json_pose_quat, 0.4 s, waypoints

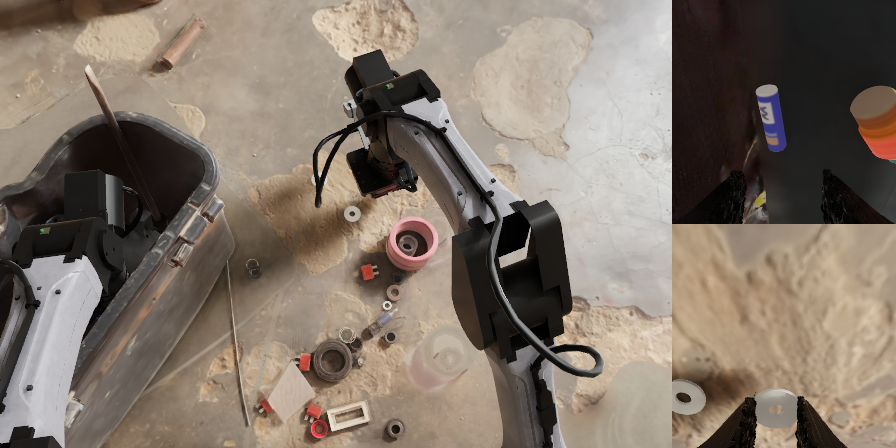R 449 -149 34, -1 0 -100, 17 -99 0, 22. L 346 254 81, 5 26 -96, -70 -68 -22, 39. Camera 130 -11 877, 31 -6 -95, -20 -98 0
{"right": {"position": [0.449, -0.149, 0.034], "rotation": [0.001, -0.996, -0.085, 0.003], "gripper": 0.022}, "left": {"position": [0.346, 0.254, 0.081], "rotation": [0.129, -0.916, 0.377, 0.029], "gripper": 0.039}}

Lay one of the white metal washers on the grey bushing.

{"right": {"position": [0.396, -0.215, 0.090], "rotation": [0.004, -1.000, -0.016, 0.002], "gripper": 0.012}, "left": {"position": [0.349, 0.257, 0.203], "rotation": [0.158, -0.918, 0.360, -0.052]}}
